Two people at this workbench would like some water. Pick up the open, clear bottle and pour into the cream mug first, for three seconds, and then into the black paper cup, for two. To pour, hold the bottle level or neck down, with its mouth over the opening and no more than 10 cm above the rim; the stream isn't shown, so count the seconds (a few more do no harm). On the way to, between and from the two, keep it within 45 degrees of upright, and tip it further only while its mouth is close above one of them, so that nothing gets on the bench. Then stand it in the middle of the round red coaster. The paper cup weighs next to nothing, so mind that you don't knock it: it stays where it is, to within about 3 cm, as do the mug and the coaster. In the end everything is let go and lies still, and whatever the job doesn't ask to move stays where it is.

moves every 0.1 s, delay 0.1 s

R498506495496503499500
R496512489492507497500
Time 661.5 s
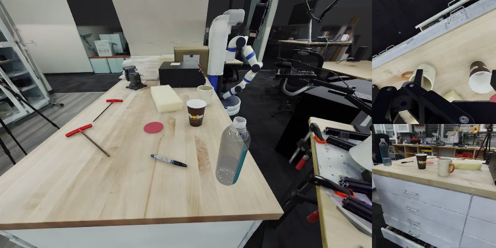C534 R560507389499598520454517413088e657416309

R493519481486512495500
R489523476481515494500
R485524475479517493500
R483524476478518492500
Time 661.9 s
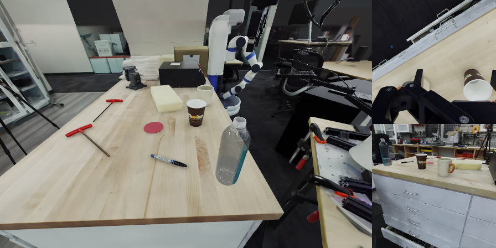C534 R559515382504600506444507417088e652415313

R482524476478519492500
R482524476478519492500
R482524476478519492500
R483523477477518492500
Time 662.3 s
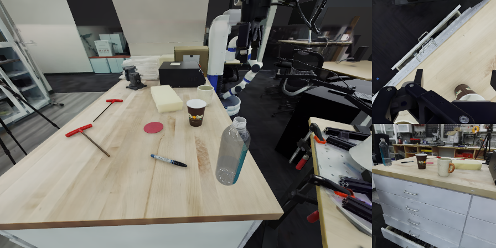C534 R556523374510598484431495428088e641416320

R483522477477518492500
R483522477477518491500
R483522477478519491500
R482522477478519491500
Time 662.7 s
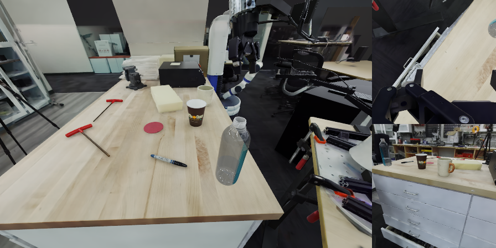C534 R553532366512591461419486443088e631418328

R482521477478519492500
R483521477477519492500
R484520478477519492500
R484519479477518491500
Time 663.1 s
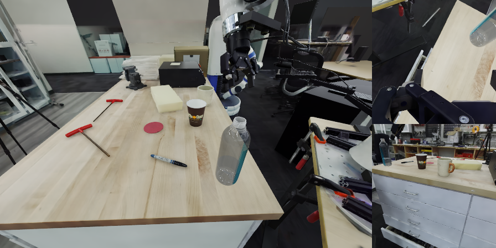C534 R549540358509580441409482462088e622421335

R484519480477518491500
R483519480477518491500
R483518480477519492500
R483517481477519492500
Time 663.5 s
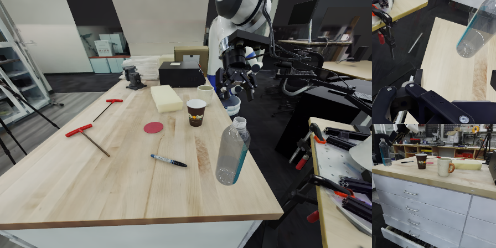C534 R546548350503565424403483481088e615427342

R483516481477519492500
R484514482478518492500
R486508488483513494500
R487505489484512494500
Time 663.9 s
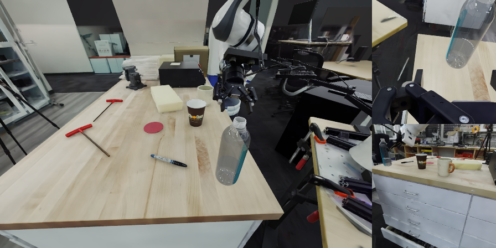C534 R543554344493550413401488501088e609432348

R487502490485511495500
R487500491485511495500
R489499494488509496500
R490498495488509496500
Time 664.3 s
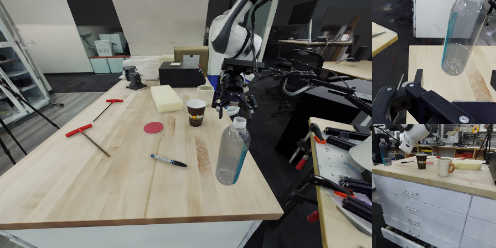C534 R541557340487540409401492511088e606436352

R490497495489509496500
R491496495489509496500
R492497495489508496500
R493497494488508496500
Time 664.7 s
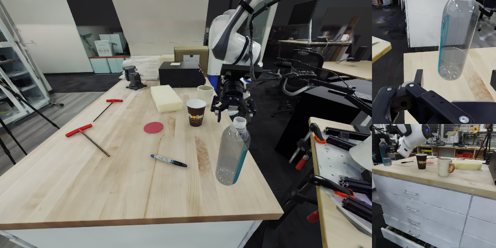C534 R539559338482533407402496518088e604439354

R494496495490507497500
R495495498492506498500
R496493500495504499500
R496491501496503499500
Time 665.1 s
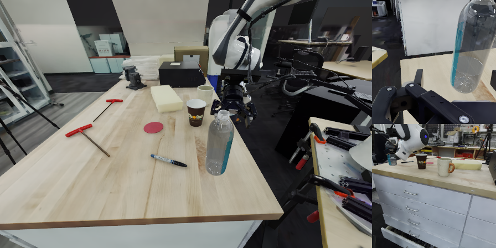C534 R539560337479529407402499522088e603440356

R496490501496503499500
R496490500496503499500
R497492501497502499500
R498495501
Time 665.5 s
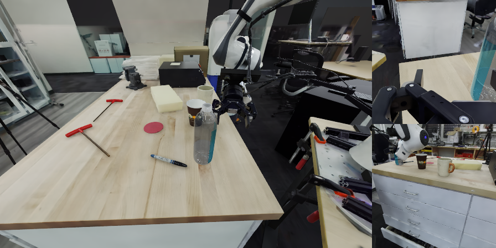C534 R538558337477526406403500523088e603441356

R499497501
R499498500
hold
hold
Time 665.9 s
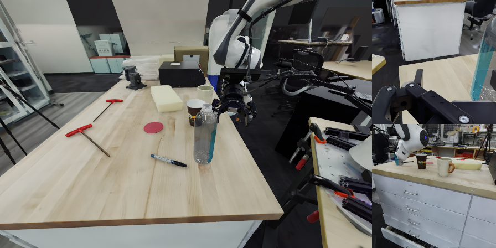C534 R538558337477525406403500524088e604441357

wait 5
R493505504500506500500
R485511508500511500500
R475518510501519500500
R471527510501524499500
R472530505501526499500
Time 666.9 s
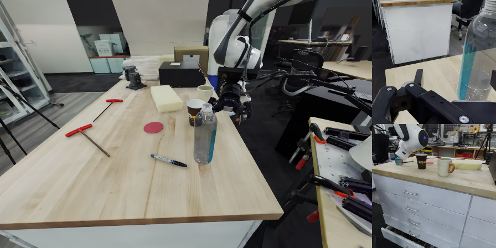C534 R530558340463524410408500538088e604441357

R474530499501526499500
R479525490502521499500
R483520483503515500500
R485516477504509500500
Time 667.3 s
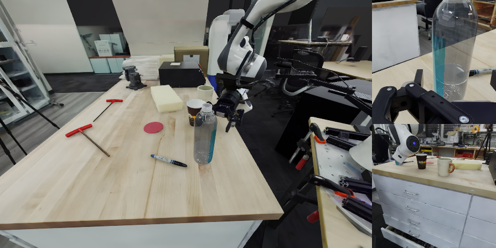C534 R521563339443523421419502559088e603441356

R484513473504504500500
R485512471505502499500
R485512472505500499500
R489512475505500499500
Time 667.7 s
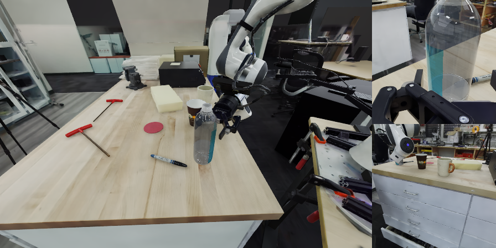C534 R514563331440522423422502562088e601441354

R492512480505500499500
R496512489505501499500
R500512495505501499500
R502512498505500499500
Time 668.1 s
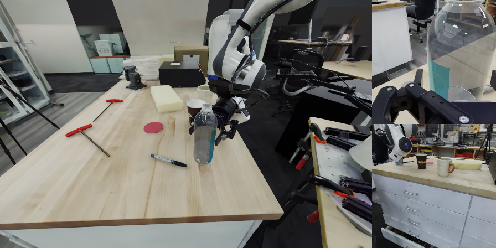C534 R511563327440522423421503562088e600441352

R503511499505500500500
R504511499505500500500
R503510498504500500500
R503507497503500500460
